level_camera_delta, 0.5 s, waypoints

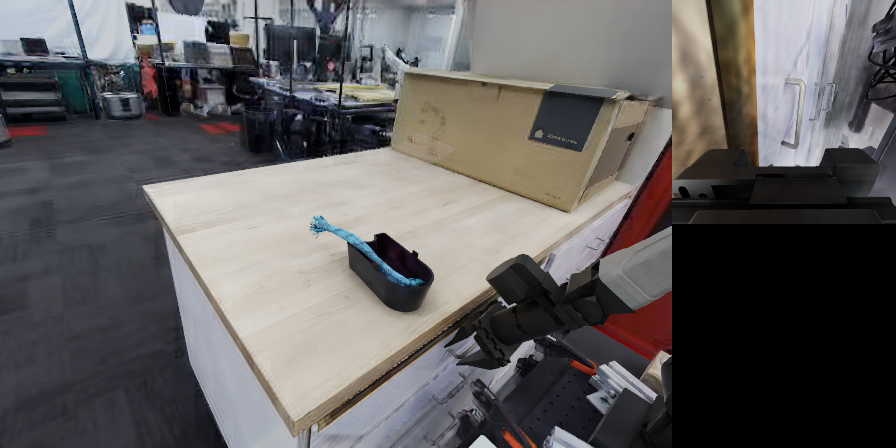R 265 485 421, -31 85 43, 57 53 -63, 33. Camera 393, 4 48 88, 100 -8 0

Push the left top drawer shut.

R518485480498501501501
